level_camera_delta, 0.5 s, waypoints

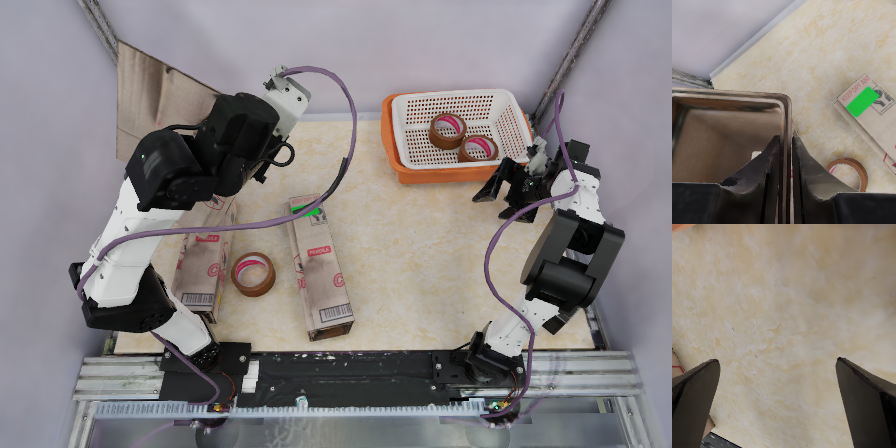R 354 853 526, -41 78 48, 81 55 -20, 86. L -143 523 447, 16 50 85, 79 45 -41, 7. Camera 961, -2 87 49, 100 3 0

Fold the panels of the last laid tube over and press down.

R550535508501523518501 L584563457492561562493
